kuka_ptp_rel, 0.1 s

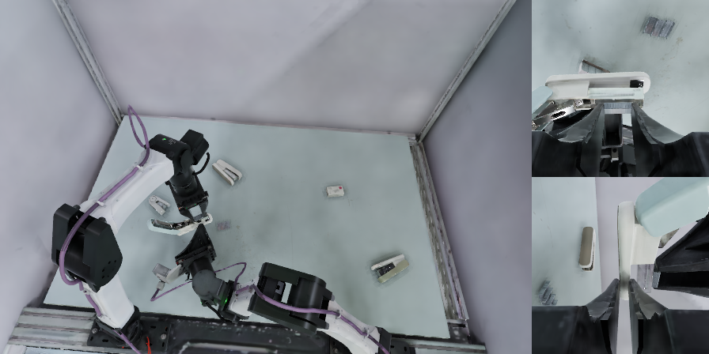R joints 76 135 65 68 45 -88, 264 162 106, 86 52 -1, 1 -1 100, 9. L joints -21 104 91 -75 -1 -51, 294 168 148, 4 -1 -100, 52 -86 3, 24. Camera -84 -28 938, 54 2 -84, 7 -100 2

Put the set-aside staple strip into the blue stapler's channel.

R: GRIP(0.0)
L: PTP_REL {A1 0.00, A2 0.07, A3 0.00, A4 0.04, A5 0.02, A6 0.01}
L: GRIP(0.0)
